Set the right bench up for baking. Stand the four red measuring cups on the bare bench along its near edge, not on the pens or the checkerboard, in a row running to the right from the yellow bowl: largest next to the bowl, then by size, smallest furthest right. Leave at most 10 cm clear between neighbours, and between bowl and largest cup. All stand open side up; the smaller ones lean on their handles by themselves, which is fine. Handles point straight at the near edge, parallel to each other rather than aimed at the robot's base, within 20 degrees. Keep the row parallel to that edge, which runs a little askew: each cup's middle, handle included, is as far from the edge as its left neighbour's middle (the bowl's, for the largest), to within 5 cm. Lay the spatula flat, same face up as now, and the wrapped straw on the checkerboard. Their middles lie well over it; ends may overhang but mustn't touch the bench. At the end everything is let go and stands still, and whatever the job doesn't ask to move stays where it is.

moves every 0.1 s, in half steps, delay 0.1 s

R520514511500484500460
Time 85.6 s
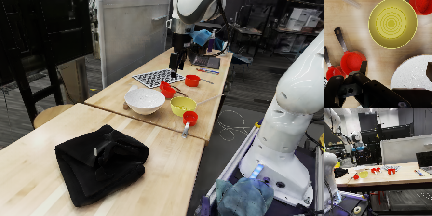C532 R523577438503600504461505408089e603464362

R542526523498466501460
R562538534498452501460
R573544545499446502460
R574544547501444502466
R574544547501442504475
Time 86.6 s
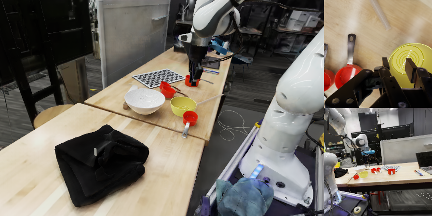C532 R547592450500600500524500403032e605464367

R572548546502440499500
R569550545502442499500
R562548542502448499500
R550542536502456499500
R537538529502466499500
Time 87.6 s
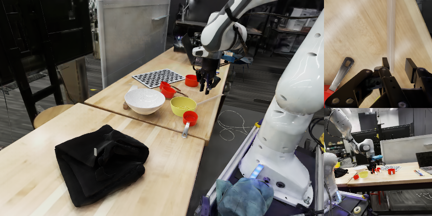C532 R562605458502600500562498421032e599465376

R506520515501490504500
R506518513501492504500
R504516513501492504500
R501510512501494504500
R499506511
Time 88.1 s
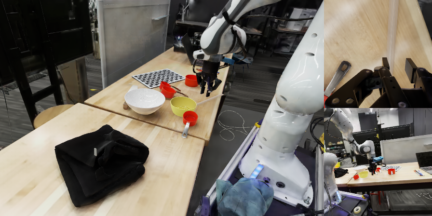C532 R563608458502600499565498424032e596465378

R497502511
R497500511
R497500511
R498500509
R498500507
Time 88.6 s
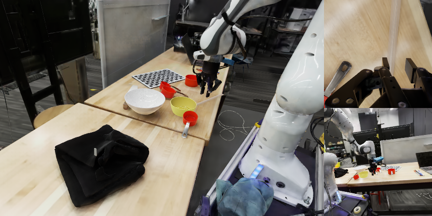C532 R563608459500600500566499425032e596465378

R499500504
hold
hold
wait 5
R500512500
R499522498500502500500
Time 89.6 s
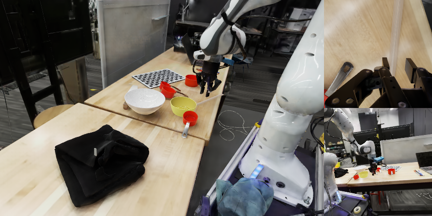C532 R563609460500600500566500425032e594466380

R502532499
R502538499
R503538497
R503534497
R501532496
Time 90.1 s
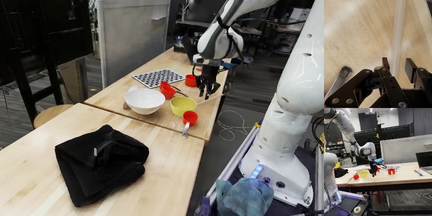C532 R563614460500600500565500424032e591466382

R501530496
R499526496
R499526496
R499524496
R496524495
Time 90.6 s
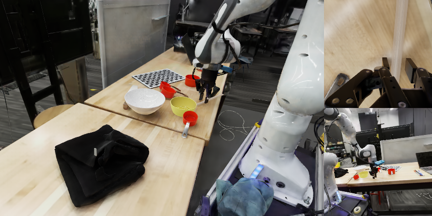C532 R564618460500600500565500424032e586468385

R496516495
R494510495
R496510495500500500468
R496510495500500500468
R496512495500500500471
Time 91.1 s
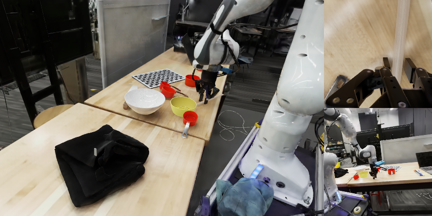C532 R563619461499600500565501424015e585468386

R498512492499500498481
R500512492499500498490
R504512491499500498494
R504512491499500498494
R504512491499500498494
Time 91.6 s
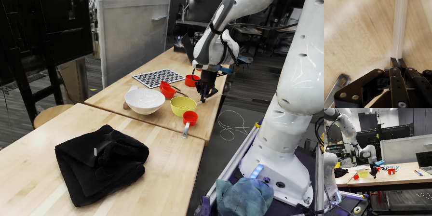C532 R563619461499600500565501424006e586468385

R504512491
R504512491
R504512491
R504512491
R504470491
R504428491
R490386503
R477350513
R481370512499506502494
R493406504499506502494
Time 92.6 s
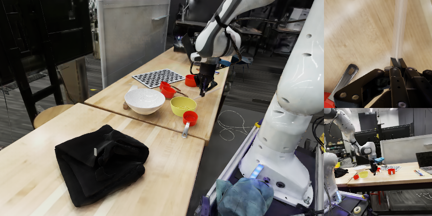C532 R559606463500600501566501425006e592466381

R506448492
R513476488
R516486489499504496494
R516486489
R514486492
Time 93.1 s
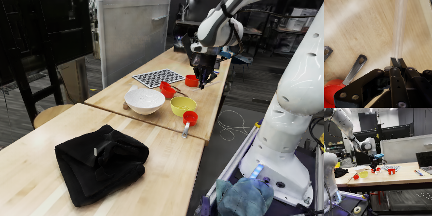C532 R559601463500600501565501424006e598465377

R510486493
R507490494
R503494495
R501500496
R501504496
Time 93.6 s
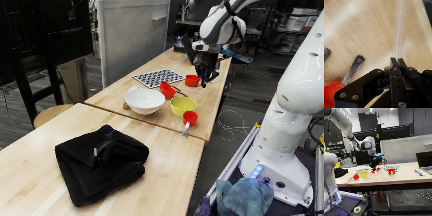C532 R560599463500600501564501424006e600465375

R499504498
R500504500
R499502504
R499502504
R499502504
R499502504
R499502504
R497502505
R497502505
R497502505
R497502505
R499502504
hold
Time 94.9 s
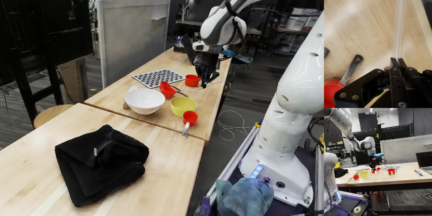C532 R560599462500600500564501424006e600465375

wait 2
R477494521
R455484540
R444478550
R430486560
R424496561493500498494
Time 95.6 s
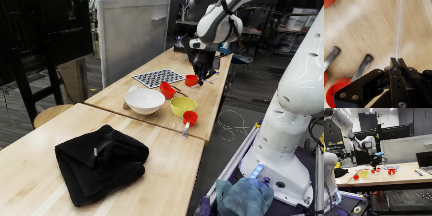C532 R554597468499600504565503424006e595465378

R420504563491500498494
R437508547491498496494
R435510550493498496494
R431510551491498498494
R423508558492498500494
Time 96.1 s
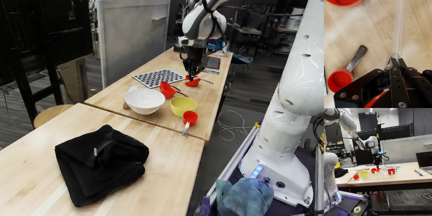C532 R544597479501600504564502423006e583468385

R436506545492498500494
R432508547492498500494
R429510550492498500494
R420510556490498503494
R434508546490498503494
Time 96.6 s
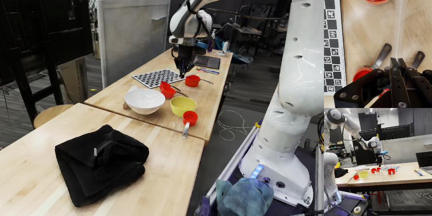C532 R532598489501600504564502423006e572474391

R433510548490498503494
R430510552490500503494
R419508559490500503494
R432508547490500503494
R428510548490500503494
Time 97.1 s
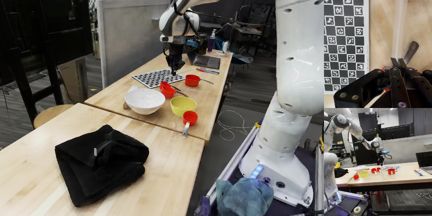C532 R522600499502600504564502424006e563481398

R425510551490500503494
R417510557491500505494
R430508545491502505494
R426510548491502505494
R423512551491504505494
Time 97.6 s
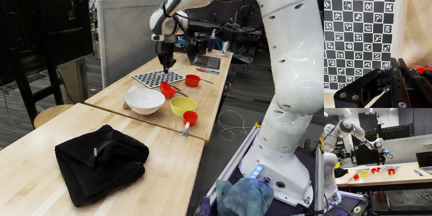C532 R512601508502600504566501425006e557490405

R413512558491504505494
R428510546491504505494
R426520548491504505494
R426526548491504505494
R426526548491504505494
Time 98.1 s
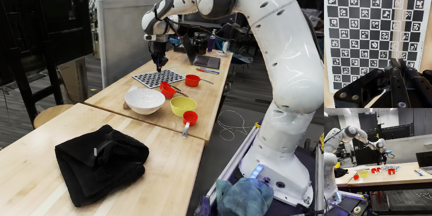C532 R501604517503600504566501425006e552502413

R434534540491504507494
R444538531491504507494
R454536522490506507494
R465524514490506507494
R473518508491504507494
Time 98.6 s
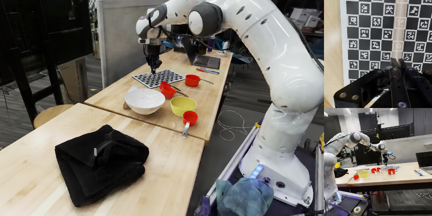C532 R494611523504600503566500424006e549515419

R478514502491504507494
R480512495491504507494
R481508491490504507494
R483508490490504507494
R485508490490506509494
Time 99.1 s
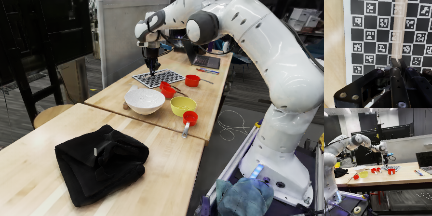C532 R493615525504600504566500425006e548520421

R485510492492506509494
R485508492492506509494
R485504492492504509494
R483500492492504509494
R483500492492504509494
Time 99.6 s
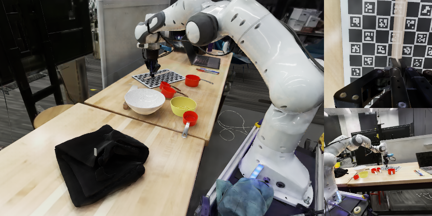C532 R494616525504600503566499425006e548521421

R483500492492504509494
R483500492492504509526
R488498493493504506526
R493496496495502504525
R497496497496502501516
R497496497498502501507
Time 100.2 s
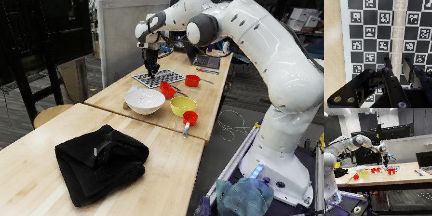C532 R492616524501600500564499423033e549522422

hold
hold
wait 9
R499466490
R497432482500498500500
R489422455499488502518
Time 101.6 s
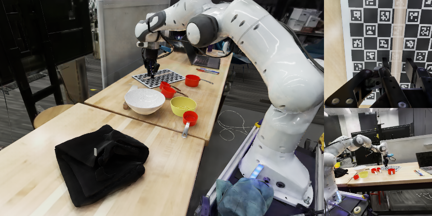C532 R491615524500600500564500423033e549520422

R488420429495478504518
R492436415493470504515
R493456398491464505506
R495472389491462505500
R496482393493462504500
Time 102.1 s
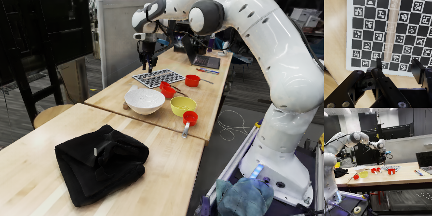C532 R485604512497600495574499432050e549510416

R494486393493460506500
R492488394495460506500
R495488402495460506500
R494486400495460506500
R494486400495458506500
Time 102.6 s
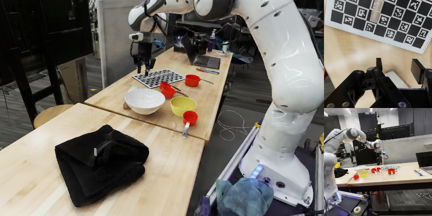C532 R480603495495599487586498448050e550501410

R496488406497460505500
R493488404497460505500
R493488402497460505500
R494488406497460505500
R494490406497460505500
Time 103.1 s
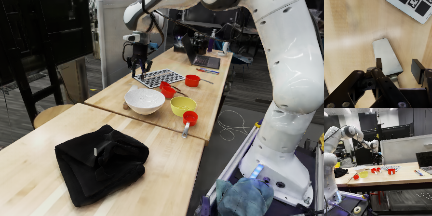C532 R475602478495598480594498467050e551495406

R494494408497460505500
R498496413497462503500
R504496434501470502500
R508502448501474502500
R511506457502478501500
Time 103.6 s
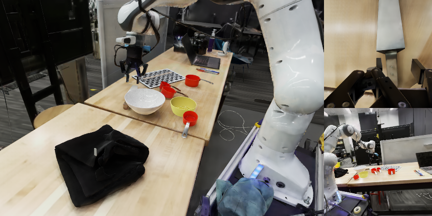C532 R471603464496597475599500484050e551492402

R510510462502480501500
R510510468502482501500
R509508473504484501500
R508508477504486501500
R507506481505486503500
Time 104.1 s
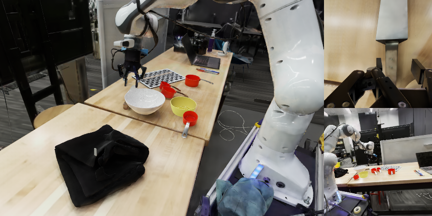C532 R470605458498596472599499489050e551491401

R507506481505486503500
R508508483505486503500
R507506488507488502500
R508502491507488502500
R509500495507490502500
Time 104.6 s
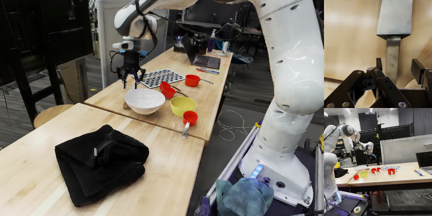C532 R470606455499596472600499492050e551491401

R510498497507490502500
R510498499507492502500
R510498499507492502500
R510498497504492501500
R509496495504494501500
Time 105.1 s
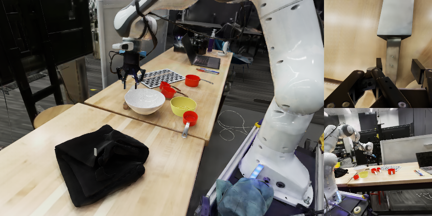C532 R470607455499596474600500495050e551491400

R506496498
R502496499
hold
hold
hold
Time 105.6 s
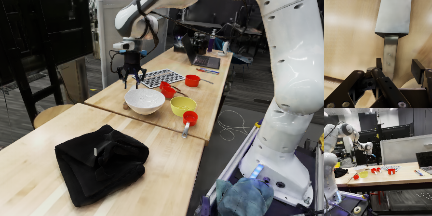C532 R471606455499597475600500497050e552489400

R499504502
R499504502
R499504502
R499504502
R499502502
R499502502
R499502502
R499502502
R499502502
R499502502
R499502502
R499502502
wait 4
R493512506498502501500
R490524509498504501500
R489536512
R486544510498506501500
R485542506498506501500
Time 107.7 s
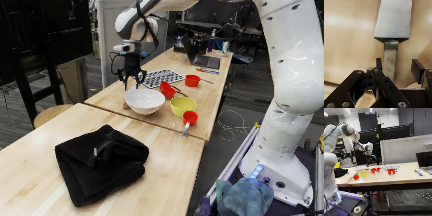C532 R471610456499597475600500496050e551491401

R486538502
R485532500
R487528498
R487516498
R488508495
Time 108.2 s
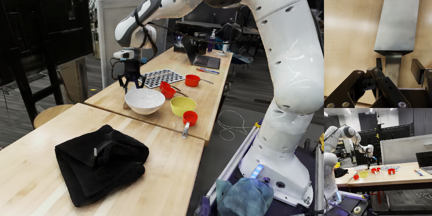C532 R471617457500597475600499495050e549495403

R488500495497504503460
R488496495497504503460
R488496495497504503460
R488496493497504503463
R490498493497504503472
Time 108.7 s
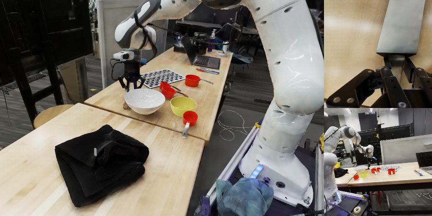C532 R471617457500597475600499495025e548495403

R492498494496504501475
R495498497498502501475
R498498499498502501475
hold
hold
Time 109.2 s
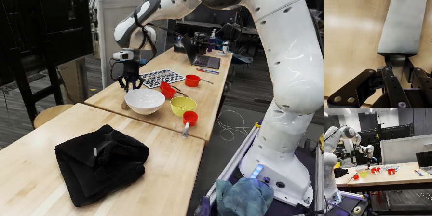C532 R470617457498597474600500493025e548496403

hold
hold
R501492498500508500490
R501482498500518500490
R502474499500526500490
R504468501500528500490
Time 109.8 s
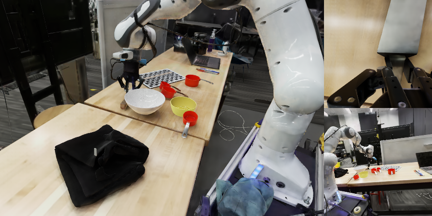C532 R469617456497596473599500486025e549495403

R506462500502530499490
R510460499502532499490
R513430496504522499490
R517402495504514499490
R524378495504506499490
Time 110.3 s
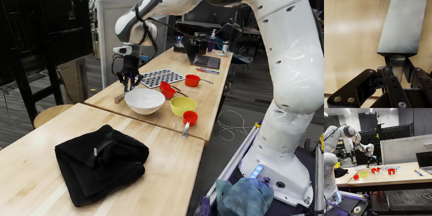C532 R466609458492596474596500471025e551492402

R532364497
R534398496
R532438497
R530476496
R528498496502498493490
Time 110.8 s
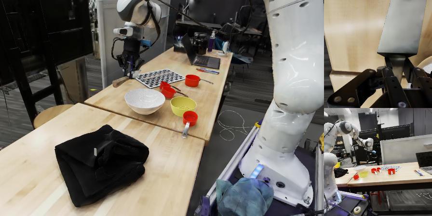C532 R467592458489596474595502469025e556486399

R528504496502498493490
R526504497502498493490
R524500497
R518496497
R509492495
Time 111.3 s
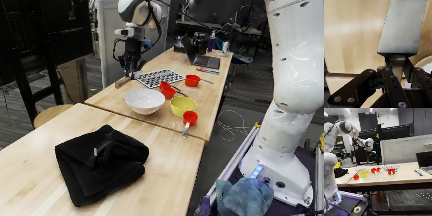C532 R470593458492596474595500470025e556485398

R505492494
R501494496
hold
hold
hold
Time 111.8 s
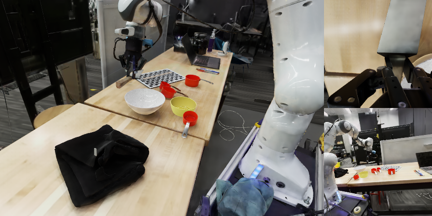C532 R470592457493597475595500470025e557484397

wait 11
R514500527501508502490
R530500552501514502490
R537500562501516502490
R542506573499518502490
R541512578499520502490
